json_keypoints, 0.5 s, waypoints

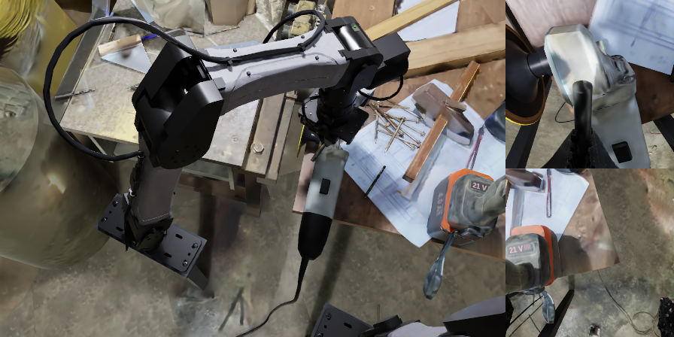R 273 -394 302, 44 2 -90, -1 -100 -2, 94. L 292 -1 112, -3 -7 -100, -16 -98 8, 8. Camera -70 -31 801, 33 17 -93, 46 -89 0
{"right": {"points": [219.9, -396.2, 409.8, 273.6, -337.3, 303.4, 272.5, -451.3, 301.0]}, "left": {"points": [295.8, 7.8, 231.8, 289.6, -15.0, 113.3, 294.1, 12.7, 111.1]}}

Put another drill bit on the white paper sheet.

{"right": {"points": [219.8, -396.1, 409.9, 273.5, -337.2, 303.6, 272.4, -451.1, 301.0]}, "left": {"points": [314.2, -79.9, 193.9, 309.1, -108.0, 77.0, 312.1, -88.5, 73.8]}}
